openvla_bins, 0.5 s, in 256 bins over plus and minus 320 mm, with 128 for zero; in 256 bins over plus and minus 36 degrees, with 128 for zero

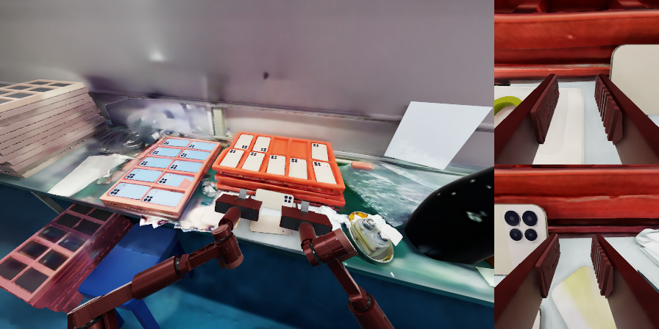R 223 178 699, 21 -15 97, 97 17 -19, 27. L -3 140 742, 22 -15 96, 97 16 -20, 31. Base. Camera 646, 0 -77 -64

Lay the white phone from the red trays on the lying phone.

130 129 138 130 131 129 77 130 130 138 130 130 128 82 128 128 128
